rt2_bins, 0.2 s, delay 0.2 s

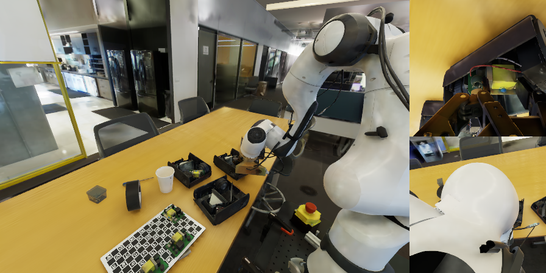R 460 -271 68, 32 -47 -82, 82 57 -1, 35. Camera 117 462 603, 59 -68 -42, -74 -67 4

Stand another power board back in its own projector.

0 127 129 129 128 128 128 108
